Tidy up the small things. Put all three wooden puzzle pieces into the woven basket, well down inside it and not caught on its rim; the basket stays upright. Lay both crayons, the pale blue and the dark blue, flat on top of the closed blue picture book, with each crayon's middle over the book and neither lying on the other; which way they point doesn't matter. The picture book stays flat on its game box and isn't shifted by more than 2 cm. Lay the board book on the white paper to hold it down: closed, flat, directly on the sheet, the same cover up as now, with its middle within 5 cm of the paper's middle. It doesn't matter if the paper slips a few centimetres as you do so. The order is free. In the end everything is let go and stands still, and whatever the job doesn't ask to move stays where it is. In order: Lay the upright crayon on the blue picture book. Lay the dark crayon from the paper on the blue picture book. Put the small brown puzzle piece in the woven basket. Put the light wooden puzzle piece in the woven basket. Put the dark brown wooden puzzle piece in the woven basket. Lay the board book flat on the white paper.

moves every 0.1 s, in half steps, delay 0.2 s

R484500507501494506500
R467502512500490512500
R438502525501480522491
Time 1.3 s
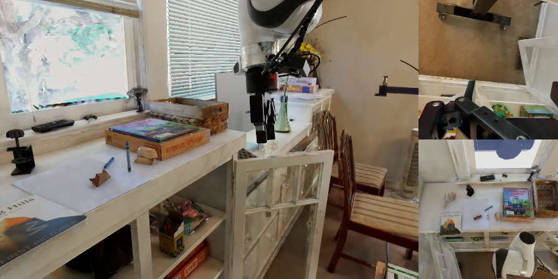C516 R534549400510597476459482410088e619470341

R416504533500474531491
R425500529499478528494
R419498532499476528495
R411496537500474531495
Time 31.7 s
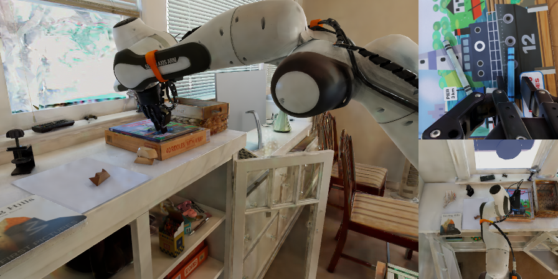C516 R460556468517590540574515434026e547506373

R493452470502544520500
R494470475501550524500
R495478481501552524500
R497480482501554524500
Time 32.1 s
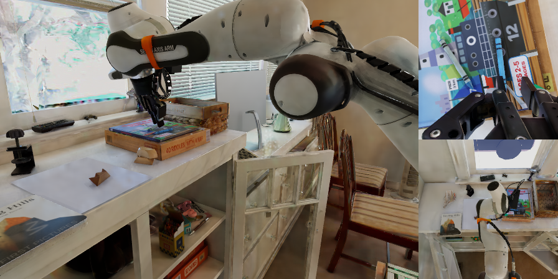C516 R458551463516592536561519423026e547507373

R500480481500554523500
R501480479497556524500
R502482478495556523500
R504482479494556522505
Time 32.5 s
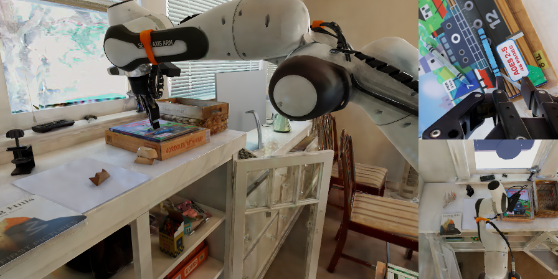C516 R456552459513595529539523411026e547507374

R505482477495556520505
R503482476493556519500
R504482474491556518500
R505480473491556515500
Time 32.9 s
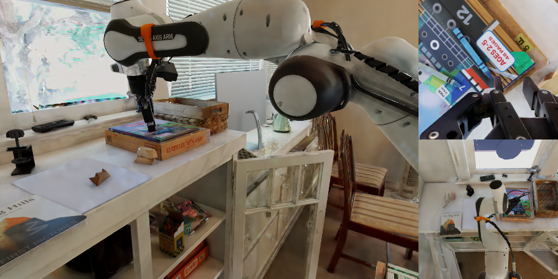C516 R454554454509597521513520403031e547507374

R507480474491558515500
R505480473489558514500
R505482473490558513500
R505482473488558511500
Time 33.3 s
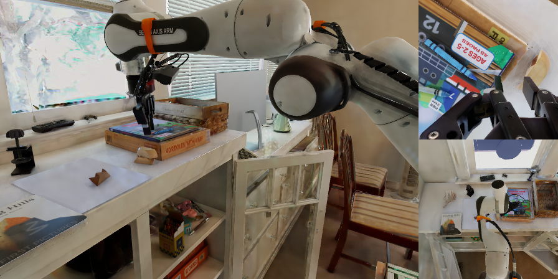C516 R453555449506599511484512402031e547507375

R506482475489554510500
R509480482491544506500
R511480486494538506500
R511480486496536507500
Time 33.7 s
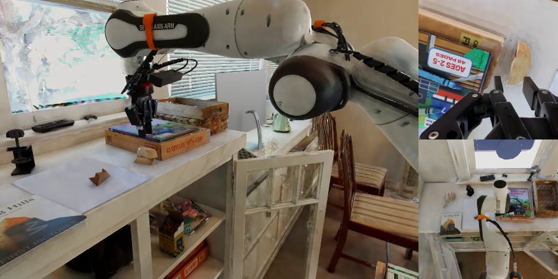C516 R452556445503600505464505407031e547507375

R511480483497538508500
R514480485497532508500
R514480485499528509500
R514480485499528509500
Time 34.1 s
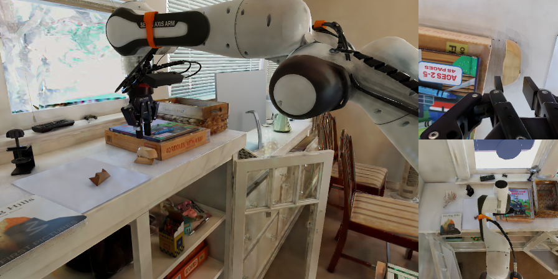C516 R451556443500600501450501413031e548506374

R515480488500522507500
R517480492501516506500
R519480495502512504500
R518480497502510504500
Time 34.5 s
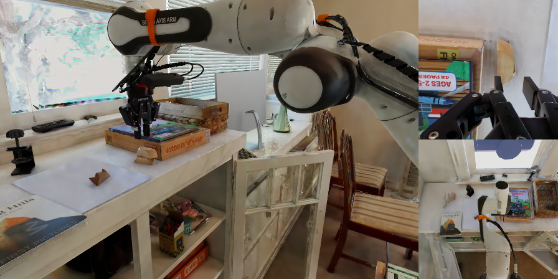C516 R450556442498600500445499417031e549504373

R517480499503510502500
R517480499503510502500
R518486497502508501500
R521496497499506497500
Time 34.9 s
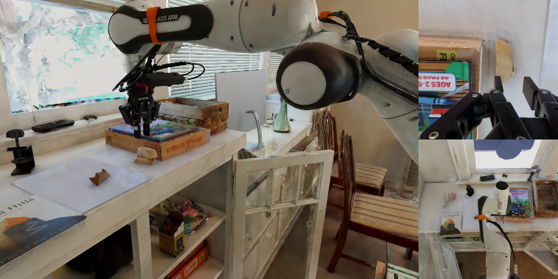C516 R450554442496600501443499418031e550502372

R522510499
R517518503
R509520505
R502514504
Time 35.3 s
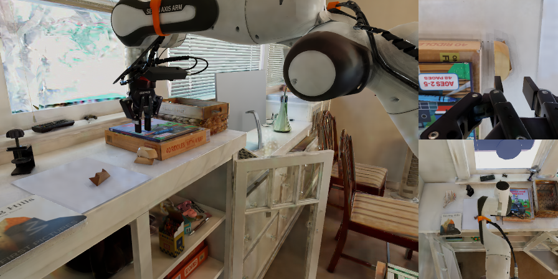C516 R452552441496600501441498419031e552499371

R498506503
R495500504
R495500504
R497500505
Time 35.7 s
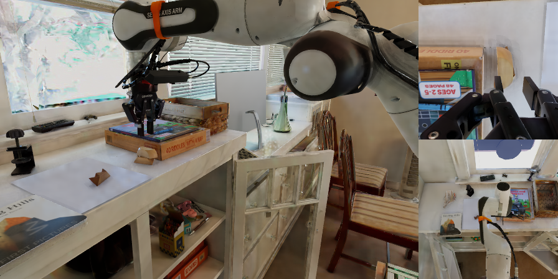C516 R453554441497600500441499419031e552499370

R497500505
R495500504
R495500504
R495498504
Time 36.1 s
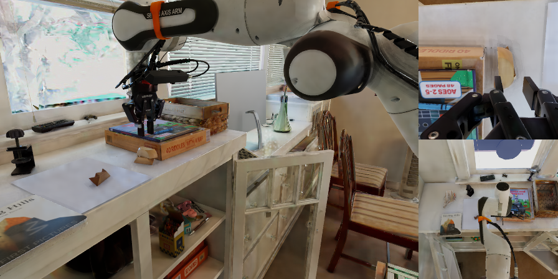C516 R453554441498600501441499419031e552499370

R495498504
R496498502
hold
hold
hold
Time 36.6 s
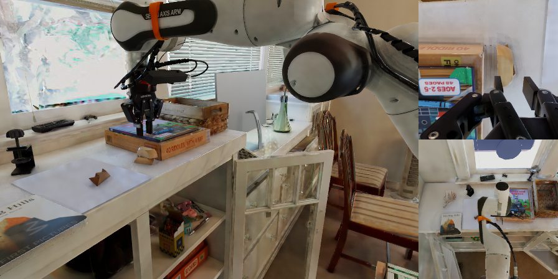C516 R452554441498600502441500419031e551500371

hold
hold
hold
R502500497
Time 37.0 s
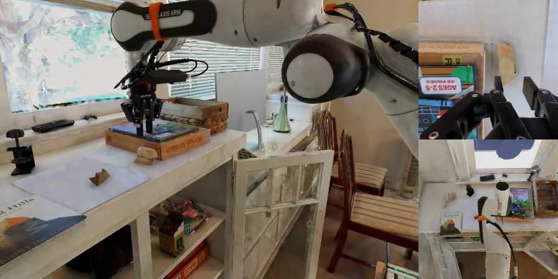C516 R452554442497600502441500419031e551500371

R502500497
R502500497
R502500497
R504520498498498499509
R504540498498496496509
R506556499496496495507
R504560500498494496500
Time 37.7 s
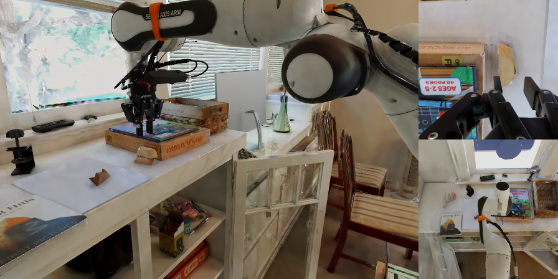C516 R452555441498600501441500419040e551500371

R506556501497494498500
R503538502
R502530504501494503500
R500524504502494504500
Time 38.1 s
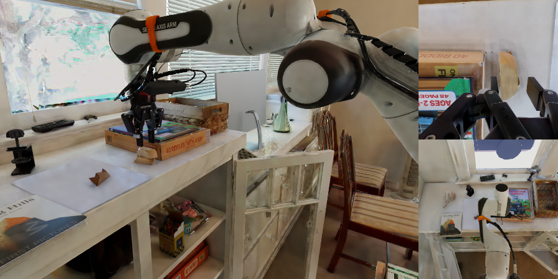C516 R453563441502600499441500419040e550502372

R501524503502494504500
R502526501501494503500
R502524501501494503500
R502522501502494504500
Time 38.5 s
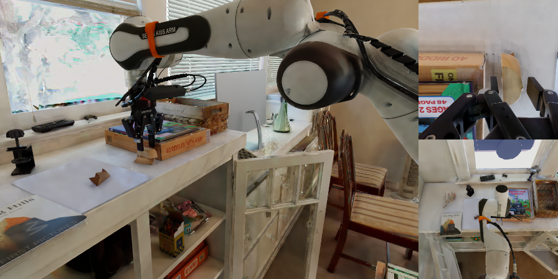C516 R453566441502600499441500419040e549502372

R499522502502494504500
R500518500502492504500
R501514498502492504500
R502508501502494504500
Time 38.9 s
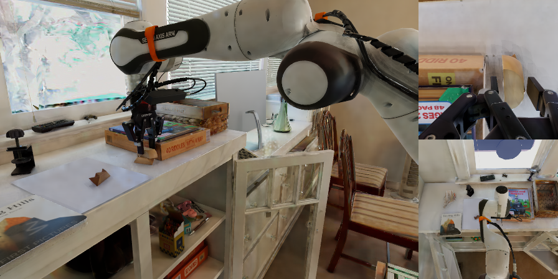C516 R453568441502600498441500420040e549502372

R503506499502494504500
R503504499502494504500
R503504499502494504500
R507504497
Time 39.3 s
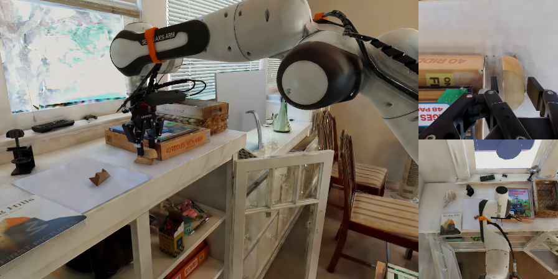C516 R452568442501600499441500419040e549502371

R510504495
R513504494
R511504497
R507504500
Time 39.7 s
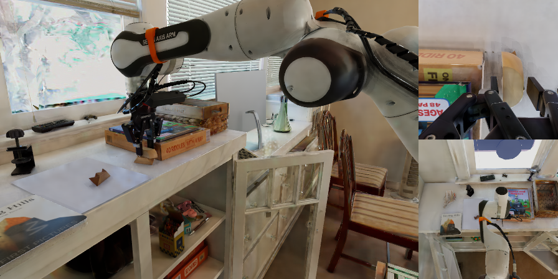C516 R452569441499600499443499418040e550501371

R503504502
hold
hold
hold
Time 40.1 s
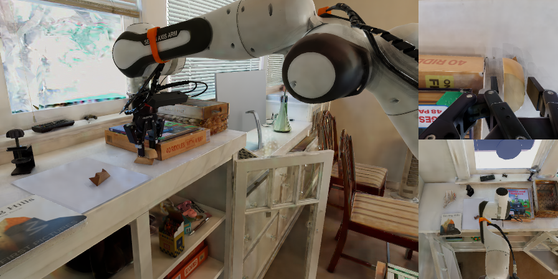C516 R453569441500600499443499418040e551500370

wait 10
R496500502500500500460
R495500504501500498460
R495500504501500498463
R498502503501500498473
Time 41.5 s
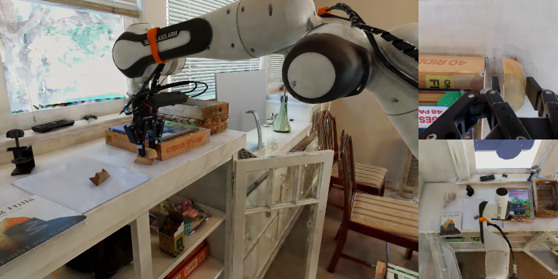C516 R453569441500600500443500418026e550500370

R500504500498500499476
R503504499498500499476
R503502499498500499476
R504502498
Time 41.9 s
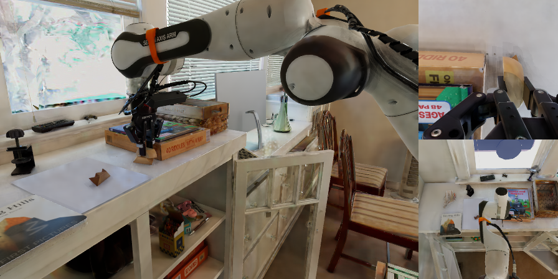C516 R452569442500600500443500418024e550501370

R504502498
R504502498
R504502498
R504502498
R503502499
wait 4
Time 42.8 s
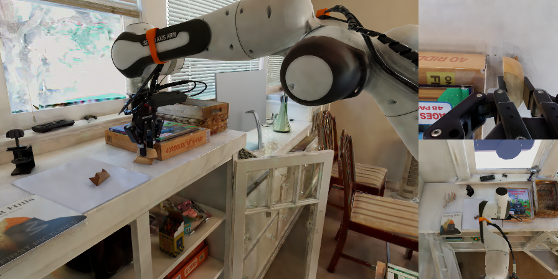C516 R453569442500600500443500418024e550501370

R499472497
R501442498
R504408512503494502490
R506382528507490504490
R513394548513476501490
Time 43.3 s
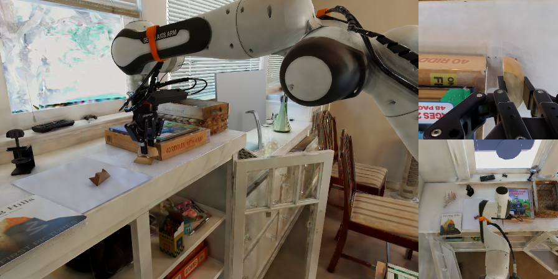C516 R454565441501600499443500417024e550501371

R520414562518464497490
R522440575523454493490
R522456582524450491490
R523462585524448491490
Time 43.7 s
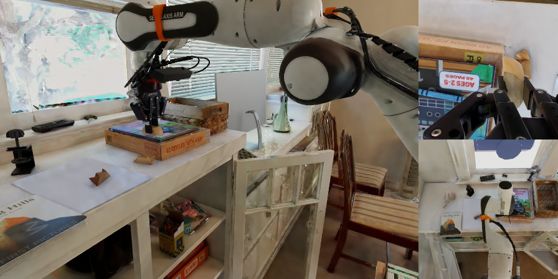C516 R459551451502600507459508409024e551501374

R523462587526448492490
R521458591526448492490
R520456593526448495490
R521454591526446495490
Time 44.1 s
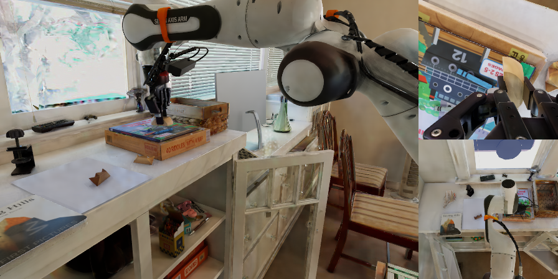C516 R464548462506598517480518404024e552502377

R522452589526446495490
R526452584526446495490
R529452582524446496490
R531454578524446496490
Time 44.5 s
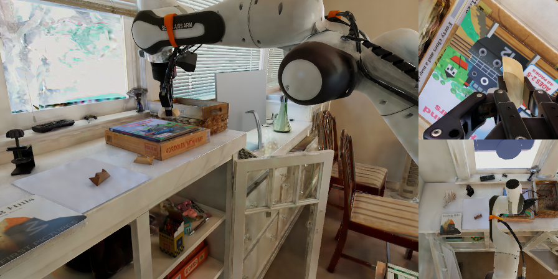C516 R467543477504595530506530405024e554501379

R533456577522446495490
R532460574522446495490
R527464573522444495490
R523470573522444495490
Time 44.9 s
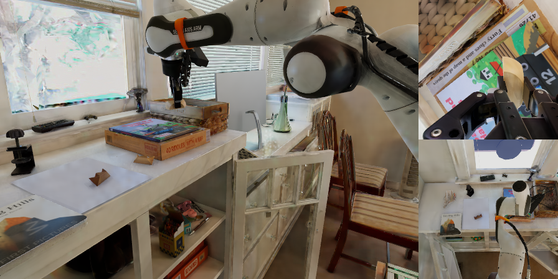C516 R473539491500591541531539413023e557499380

R520472571523444493490
R516476573525444494490
R511478573524444496490
R509480574524444496490
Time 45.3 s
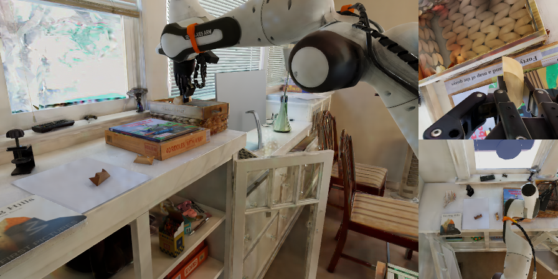C516 R477537505493587549554545429023e561498383

R507480575524444496490
R502484577524446496490
R495488580523446498490
R489492583523444498490
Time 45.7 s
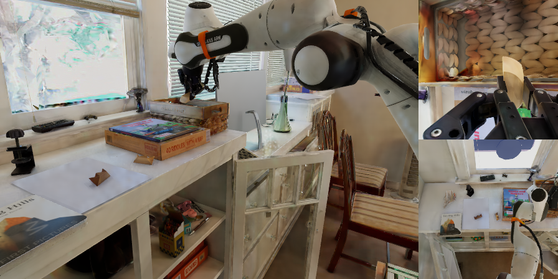C516 R481536518485582556573547451024e564499388

R486490588524444499490
R480490586526444500490
R473494585526446500490
R461512575526460504490
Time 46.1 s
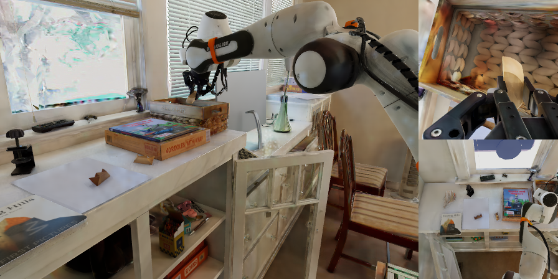C516 R484538531474578557586546476024e567503396

R449530567527472510490
R439540556527482514490
R434552542523488516490
R438552528520492517490
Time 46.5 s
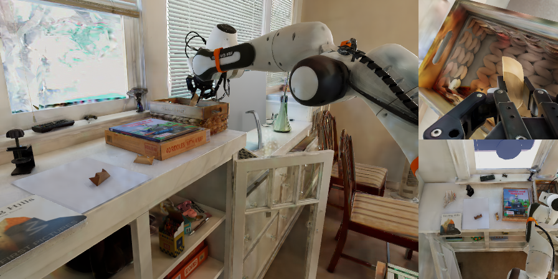C516 R482545541466573559589546494024e568512403

R446542518517494515490
R458532511511494512490
R465520504508496510490
R469510500506496509490
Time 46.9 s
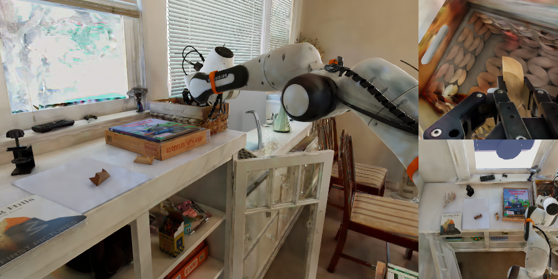C516 R478558545462568563587549499024e566520406

R472502499505496508490
R473498498505496508490
R473494498505496508490
R473494498505496508490
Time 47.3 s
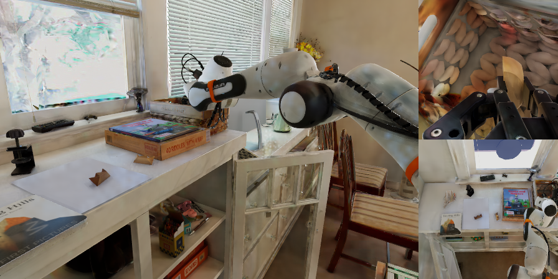C516 R477563546463569562587549499024e565524407

R474494496505496508490
R474494496505496508490
R476492497505496508490
R476486497506496509490
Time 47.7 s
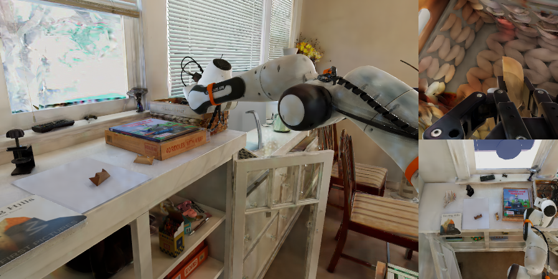C516 R477566546463569562588548498023e565525408

R476482497506496509490
R476482497506496509490
R477482495505496508490
R477482495505496508490
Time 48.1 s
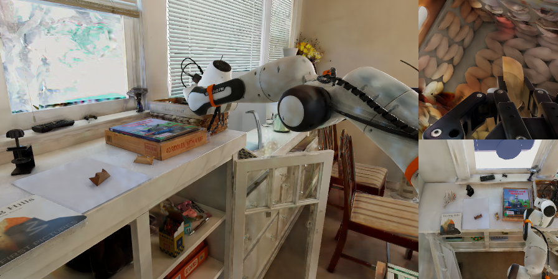C516 R477567546463569562587549498023e565525408

R477482495505496508490
R479482496505496508490
R486486496504498505490
R492492497
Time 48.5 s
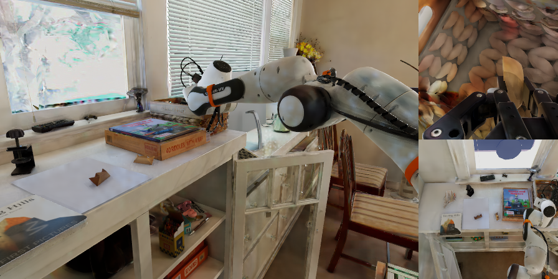C516 R475566546460567562586551500023e565526408

R497496498
hold
hold
hold
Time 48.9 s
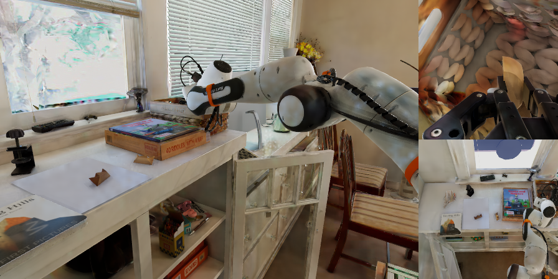C516 R474564546459566563585552501023e564526408

R501500498498500499517
R503500499498500499517
R503500499498500499517
R503500499499500497510
hold
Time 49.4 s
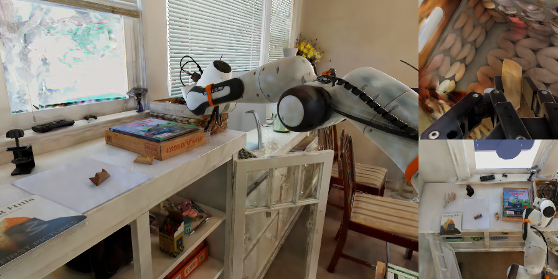C516 R473564546459566563585552501039e564526408

hold
hold
R503476499500500500500
R500452500502500501500
R509412494
